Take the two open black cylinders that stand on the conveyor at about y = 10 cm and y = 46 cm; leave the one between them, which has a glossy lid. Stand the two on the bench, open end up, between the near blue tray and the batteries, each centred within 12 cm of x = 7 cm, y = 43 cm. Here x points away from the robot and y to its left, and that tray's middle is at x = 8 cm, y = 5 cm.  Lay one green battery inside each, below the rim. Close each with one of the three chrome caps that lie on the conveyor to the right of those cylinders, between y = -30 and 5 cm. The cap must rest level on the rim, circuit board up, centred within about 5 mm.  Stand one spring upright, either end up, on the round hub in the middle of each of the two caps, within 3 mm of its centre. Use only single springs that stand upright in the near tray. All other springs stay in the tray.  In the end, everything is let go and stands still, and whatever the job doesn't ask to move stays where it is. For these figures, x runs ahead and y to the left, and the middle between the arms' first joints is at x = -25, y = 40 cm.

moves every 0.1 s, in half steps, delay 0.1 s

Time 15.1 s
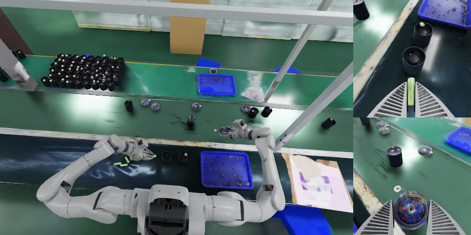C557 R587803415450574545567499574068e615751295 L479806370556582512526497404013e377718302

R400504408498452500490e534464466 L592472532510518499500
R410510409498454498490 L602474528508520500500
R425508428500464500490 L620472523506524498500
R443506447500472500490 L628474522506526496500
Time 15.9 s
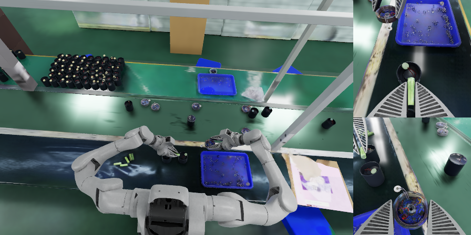C557 R566804395438575524536499593068e621743289 L514803374558581501500501400013e394731334

R496498498 L500496502
R494498498
R496500498
hold
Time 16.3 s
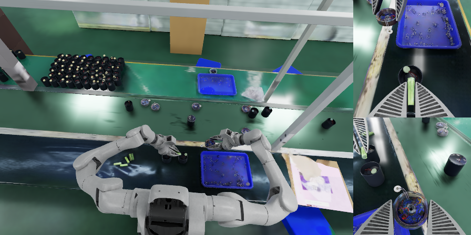C557 R565804395438574524536500593068e622742289 L514803374558581501500501400013e396731335

hold
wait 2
L522504503
L546510505
L555510507
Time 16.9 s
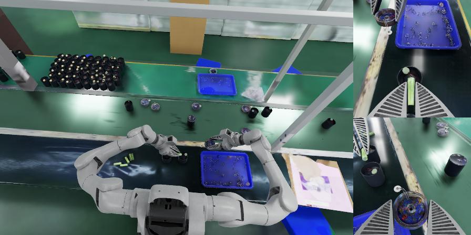C557 R565804395438574524536500593068e622742289 L518804374558581500500500400013e398732337

L551510507
Re508488500 L530514506
Re508486500 L514518503
R504498502 L504518504
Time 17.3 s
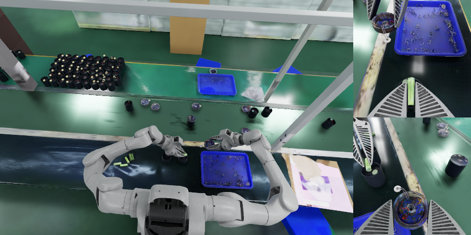C557 R565803395438574524536500593068e622742289 L524807375558581501500501400013e404735340

L502516500
L500514500
L498516500e494492498
L498522502e494494498
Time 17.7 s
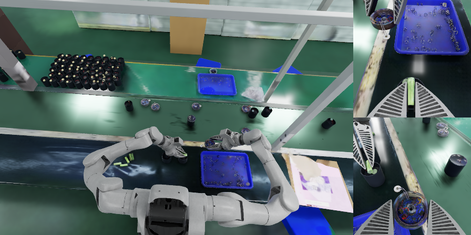C557 R565803395438574524536500593068e623741289 L524810374558581501500501400013e404736340

L498522504
L502514500500500498514
L500508500500500498511
L500502502500498500506
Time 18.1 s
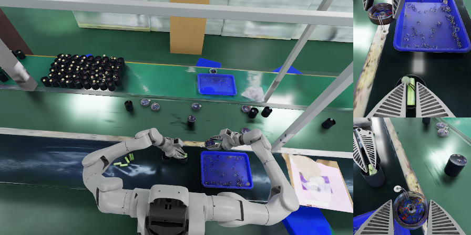C557 R565803395438574524536500593068e623741289 L524813374559581500500500400022e403736340

hold
hold
hold
R481502483
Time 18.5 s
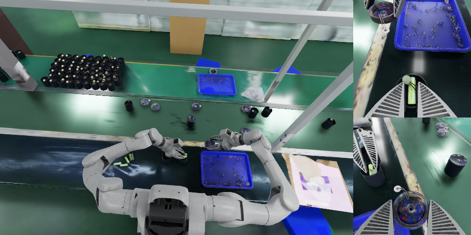C557 R565803395438574524536500593068e623740288 L524813375558581501501500400022e403736340

R460502464
R432512432 L502472498
R412518413 L500446498
R406524402494498500490 L470442496
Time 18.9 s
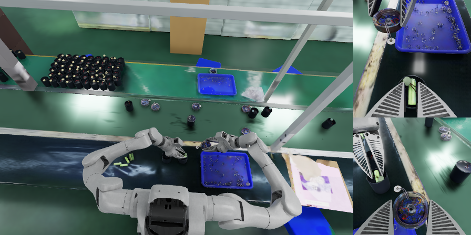C557 R553802386438574526536498593068e623741282 L524808375559581501501501400022e401734338

R408520403e481534445 L439450494500500498500e444452471
R427514422e479536457 L397478490e414442431
R449510449 L369498492502496498500
R479508477 L358512479
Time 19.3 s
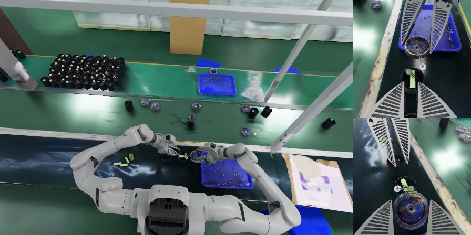C557 R538804371437574524535500594068e621744274 L508799376561579504502503400022e390723329

R496504492 L356520473496496500500
R504502500 L376518476
R506502502 L393520481496496502500e476418431
R506502504 L425514487e491446454
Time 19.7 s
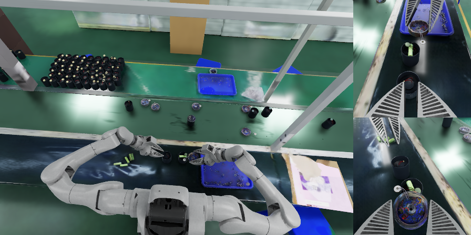C557 R536805370437574523535501594068e621745273 L484798375562578507505505400022e378707311

R506502504 L450526469492500500500
R504502502 L461516478
L462522474492500498500
L454526473492498500500e494522462
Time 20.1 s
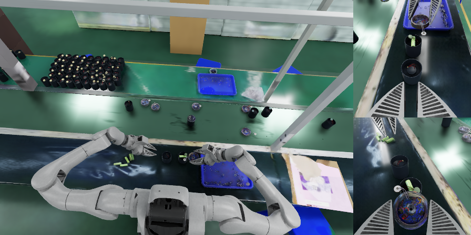C557 R537805370437574524535500593068e621745273 L476798373563577506505504400022e377703303

L448524475494498500500e489546453
L428528468492498498500
L406522474494496496500
L386528473494496494500e493552424
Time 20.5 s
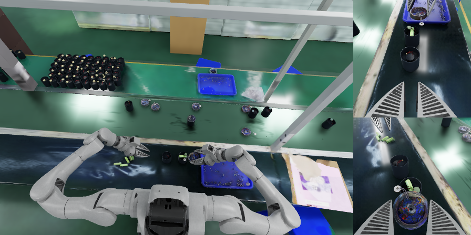C557 R537805370437574524536500593068e621745273 L461800371563578506505503400022e375710293

L376532472496496494500
L371532480498494494500
Re494508498 L371536480498494496500e498496474
Re494510498 L369538484498496496500e498478498
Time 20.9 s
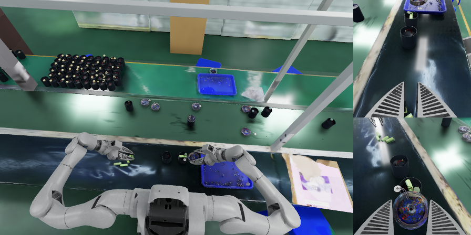C557 R538805370438574524536500593068e620745273 L435805368565575508509502400022e374715284

R496496500 L370542478
L375538484498498498500
L383532489500496498500
L405524492
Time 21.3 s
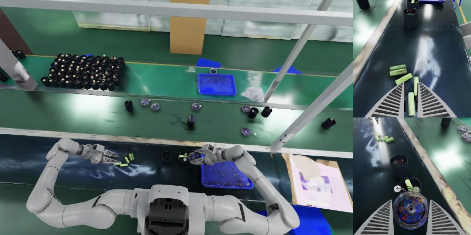C557 R537805371437574524536500593068e620746273 L411814364568573507511500401022e375711289

L426512501
L460500506
L483490513
L498494504
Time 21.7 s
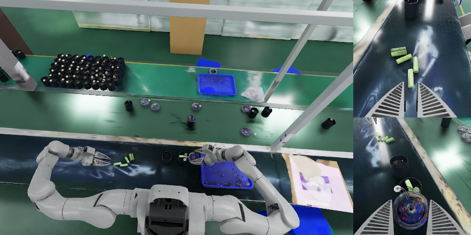C557 R537805371437574524536500593068e620746273 L402815364567574508511501401022e376708297

hold
hold
R476502507 L520510503500498498500
R451504517 L542520505
R438494532 L552530503500496500505
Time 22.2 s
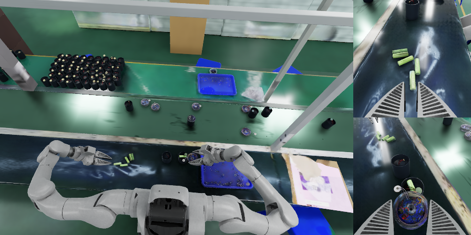C557 R532807370438575523535501594068e619748276 L406816366568573509512502401022e376709296

R434488538 L550538499498496502505
R446490533 L533542488e497528484
R460492531 L516536493e497538488
R479504519 L508520507
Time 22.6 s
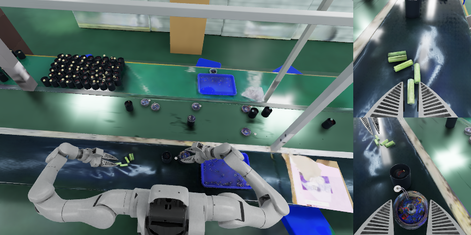C557 R521808375437575523535501594068e615753285 L413824365567574509514500401026e375711294

R493508514 L502512508
R500512508 L496510504
R502508506 L496510500
R502506504 L498510500
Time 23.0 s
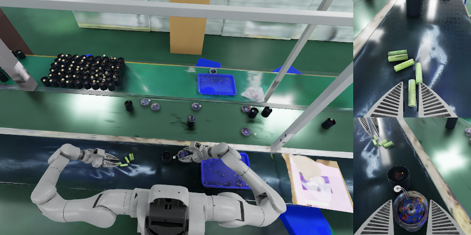C557 R520809376437574524535500594068e614754286 L414825366567573510514501401026e375714294

R502508502 L498510498e500518496
R502508500 L498506500500500500482e500514494
R502506500 L500504500500500500482
R502504500 L498504498500500500495
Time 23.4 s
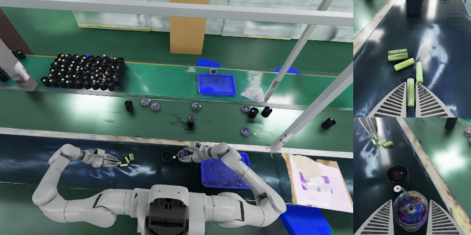C557 R520810376437574524535500594068e614754286 L414826366568573510514501401012e376716294

R502504502 L498504498
R502502502 L498504496
hold
hold
